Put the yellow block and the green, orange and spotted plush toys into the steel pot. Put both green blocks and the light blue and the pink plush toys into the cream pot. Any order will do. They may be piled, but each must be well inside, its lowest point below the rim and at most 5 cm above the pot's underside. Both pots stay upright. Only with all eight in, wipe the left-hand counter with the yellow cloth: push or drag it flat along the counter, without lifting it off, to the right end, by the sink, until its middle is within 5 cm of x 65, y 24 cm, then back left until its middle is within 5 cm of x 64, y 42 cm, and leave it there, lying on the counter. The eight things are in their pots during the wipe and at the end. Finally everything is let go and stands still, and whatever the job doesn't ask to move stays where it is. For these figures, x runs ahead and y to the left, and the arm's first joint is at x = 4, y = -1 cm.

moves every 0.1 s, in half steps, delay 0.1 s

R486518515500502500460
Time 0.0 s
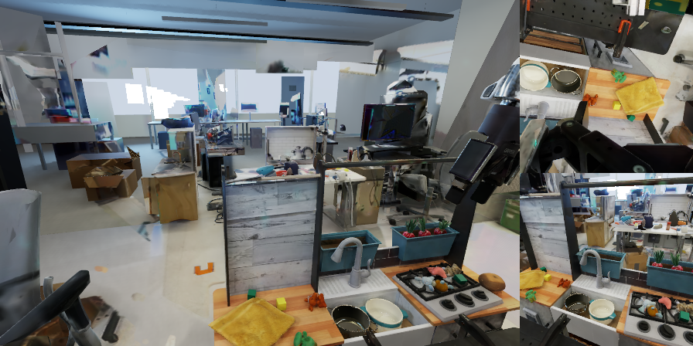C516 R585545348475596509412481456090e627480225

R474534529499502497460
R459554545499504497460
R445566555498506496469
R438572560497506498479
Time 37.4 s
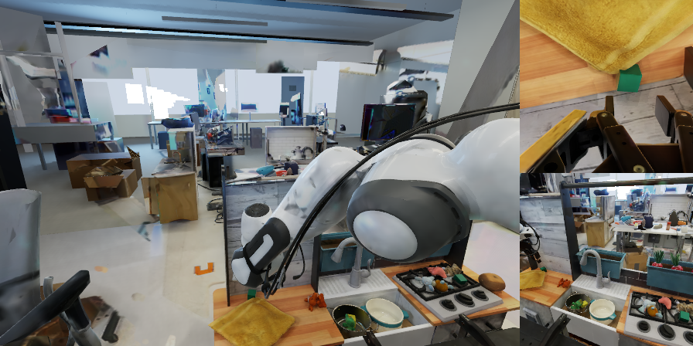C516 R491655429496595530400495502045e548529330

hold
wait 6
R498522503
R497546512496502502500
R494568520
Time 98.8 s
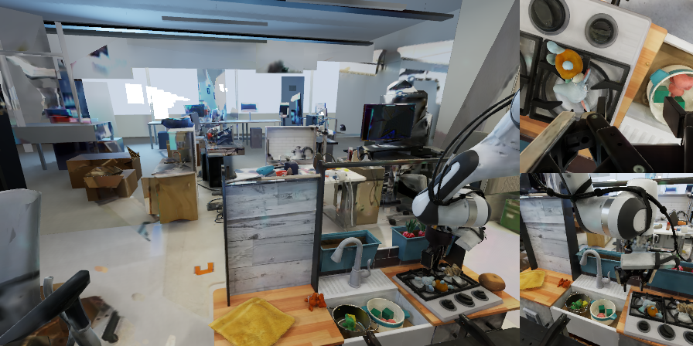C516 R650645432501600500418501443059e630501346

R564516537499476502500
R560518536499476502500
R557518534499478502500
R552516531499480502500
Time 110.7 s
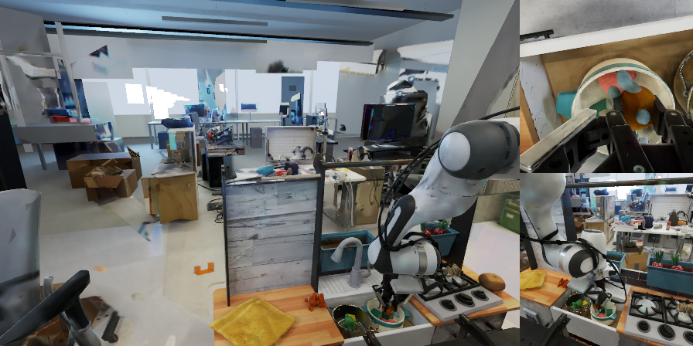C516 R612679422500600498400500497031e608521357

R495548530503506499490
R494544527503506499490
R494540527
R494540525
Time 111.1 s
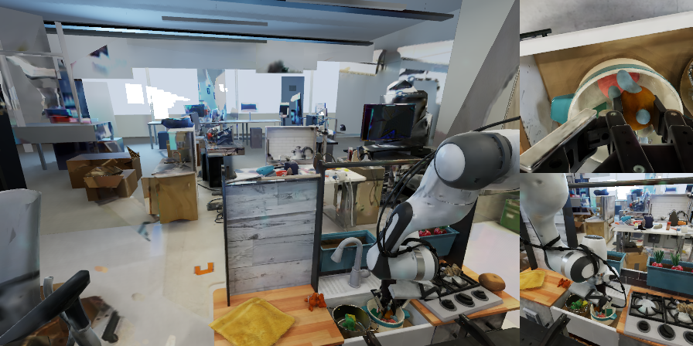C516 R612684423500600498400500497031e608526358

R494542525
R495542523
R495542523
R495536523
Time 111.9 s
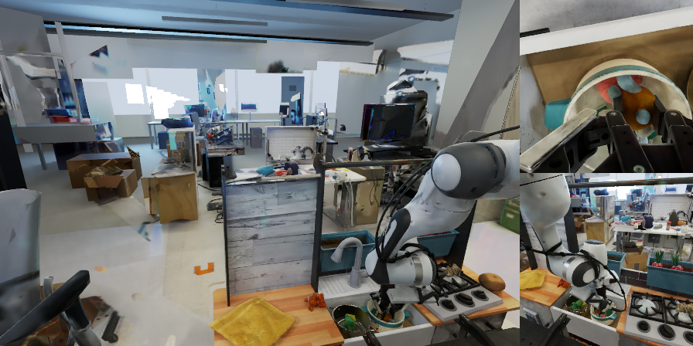C516 R612689423500600499400500498031e608531358

R495512518
R496506514
R498502506
hold
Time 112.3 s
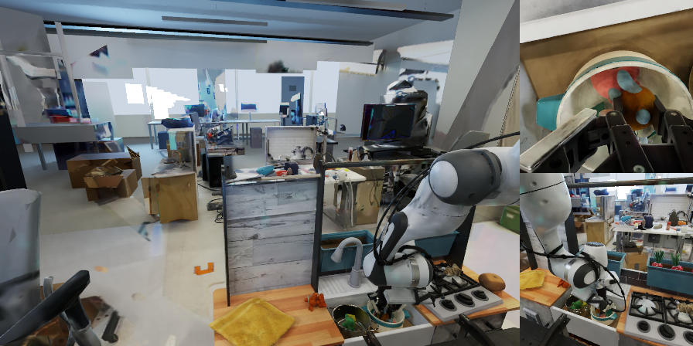C516 R611691426500600500400500500031e607534359

R502496497
R502496494
R502496494
R502496494
R502496494
R499496494
R499496494
R499496494
R499496497
R499496497
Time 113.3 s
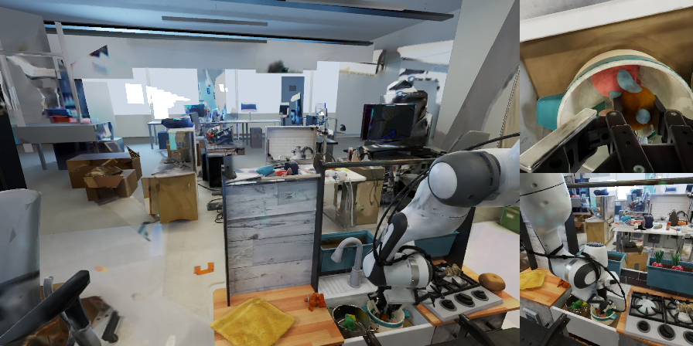C516 R611691426500600500400500500031e607534359

R499496497
R499496497
hold
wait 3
R499498497500498500514
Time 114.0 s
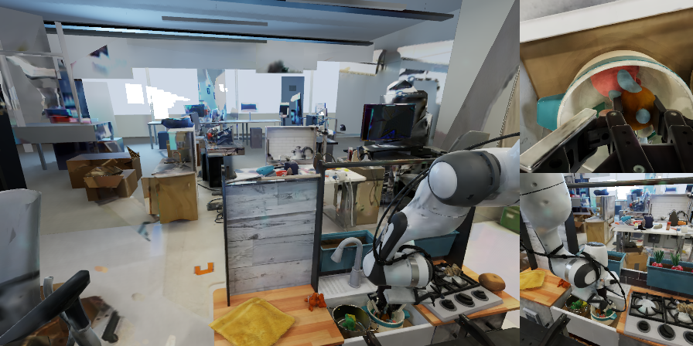C516 R611691426500600499400500500031e607534359

R499498497500498500511
R500498500500498500511
hold
hold
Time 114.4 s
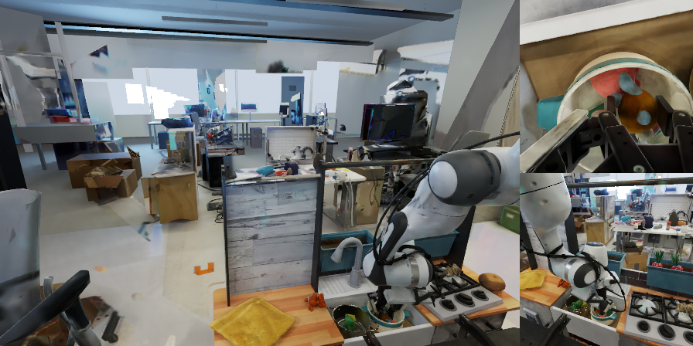C516 R611691425500600499400500500042e607534359

hold
hold
hold
hold
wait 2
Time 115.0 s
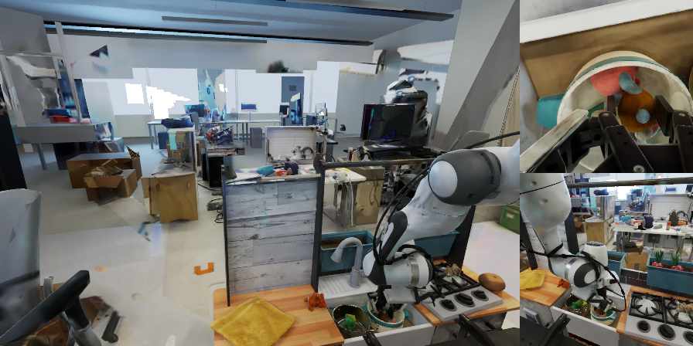C516 R611691426500600499400500499042e607533359

R500474500
R500446500
R504402500503508499500
R509366501506516499500
R517340499508528498500
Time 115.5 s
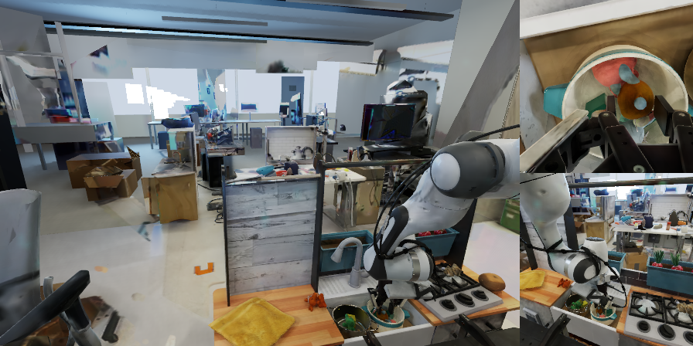C516 R611684427500600501400500500042e607528358

R522328495510540499500
R543338499511550498500
R562352504513556499500
R577396509511552498504
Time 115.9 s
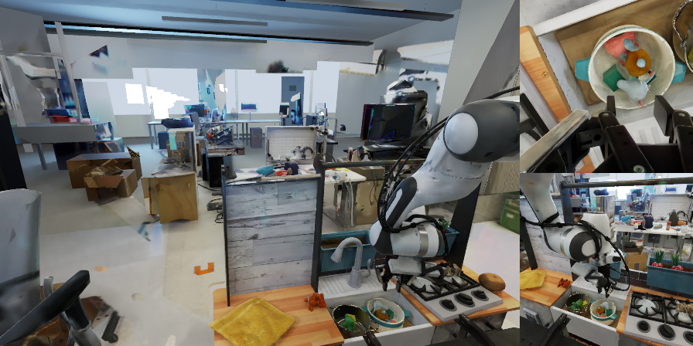C516 R618658431502600507402501519042e607509353

R584434514510546499500
R585466519510542499500
R563488517507532500500
R565498525507530500500
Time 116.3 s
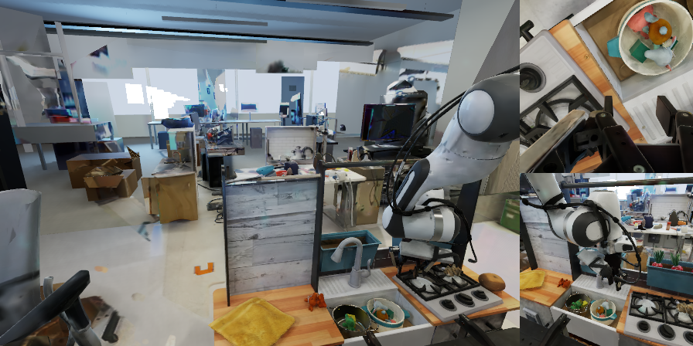C516 R631649432506599511407501538046e608501349

R570498535509530501500
R581498547512532500500
R570502547512526500500
R574506552512528500500
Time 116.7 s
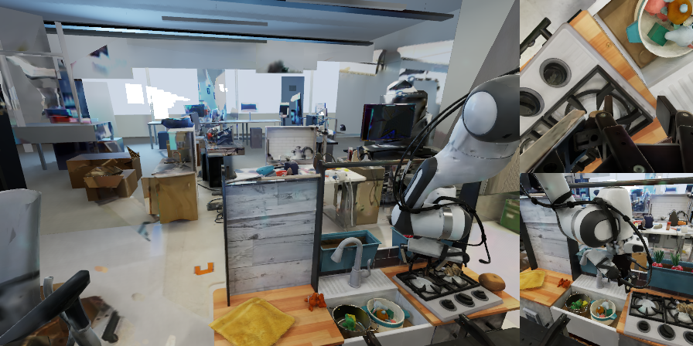C516 R642646434508599513412501548046e611501349

R579510555512528500500
R587512561512532500500
R573516556510526499500
R576516556510528499500
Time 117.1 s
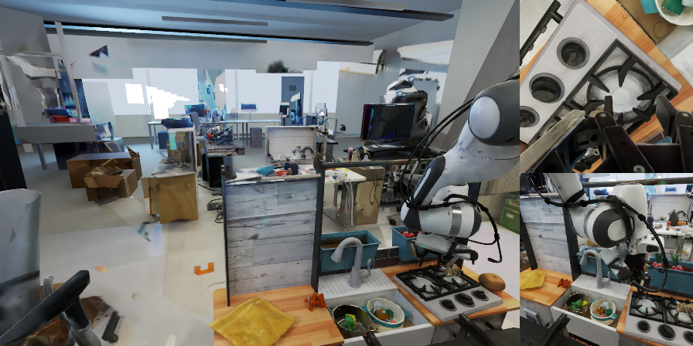C516 R653645438510598516419499558046e615503350

R577516557510528499500
R585514560510530499500
R571516553509526501500
R575516553509526501500
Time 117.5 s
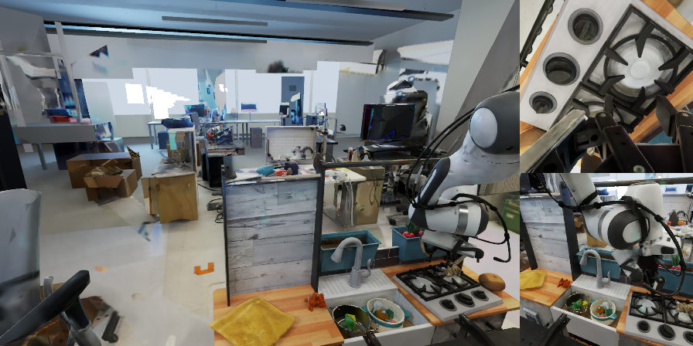C516 R664644442513597518426497567046e618507352

R580516554511528502500
R589516557512530500500
R575516553509526501500
R574520552509526501500
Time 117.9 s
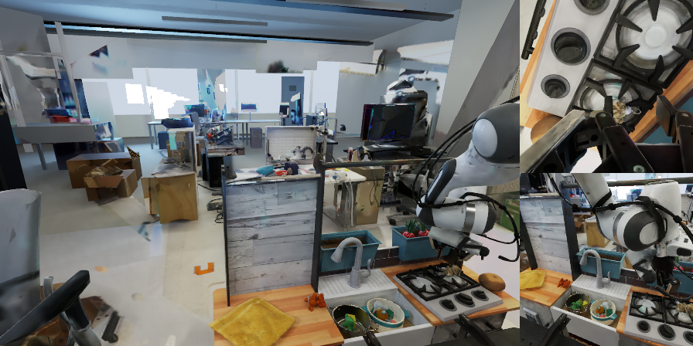C516 R676643446516597520434495575046e621511353

R566522552509524501500
R563524550509524501500
R556524546507522500500
R548526543507518500500
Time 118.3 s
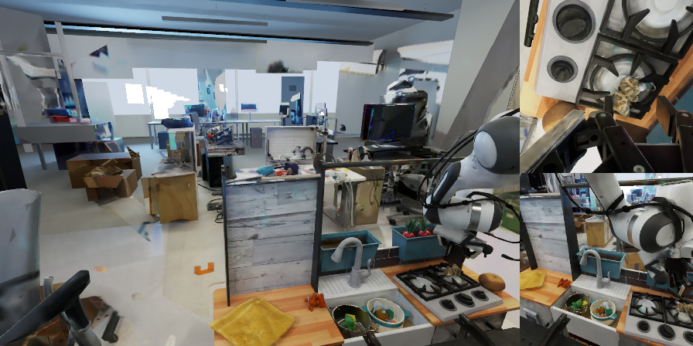C516 R685643450518596521442493581046e624516354

R531524537506514502500
R525524535506512502500
R523524531506510502500
R524524530504510500500
